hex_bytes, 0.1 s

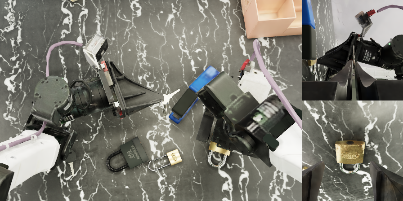R 158 700 93, 8 97 24, 96 -1 -30, 67. L 13 617 164, 93 3 36, 2 -100 3, 1. Camera 750, 1 97 24, 100 -1 0

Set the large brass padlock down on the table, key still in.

8008008008008008003A58088187F77F3817810FFF
